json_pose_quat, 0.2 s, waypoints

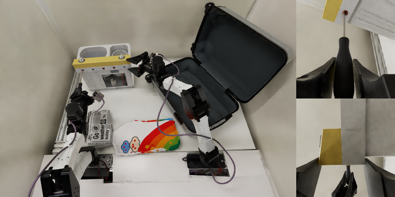R 500 110 251, 58 82 -3, -3 -2 -100, 70. L 320 374 236, 99 11 -1, 3 -43 -90, 27. Camera -174 -17 949, 53 2 -85, 1 -100 -2
{"right": {"position": [0.500, 0.110, 0.251], "rotation": [0.664, -0.683, 0.223, -0.205], "gripper": 0.070}, "left": {"position": [0.320, 0.374, 0.236], "rotation": [0.405, -0.622, 0.347, -0.573], "gripper": 0.027}}

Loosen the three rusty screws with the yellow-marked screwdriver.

{"right": {"position": [0.501, 0.108, 0.252], "rotation": [0.666, -0.683, 0.219, -0.206], "gripper": 0.029}, "left": {"position": [0.322, 0.374, 0.234], "rotation": [0.400, -0.627, 0.349, -0.570], "gripper": 0.000}}
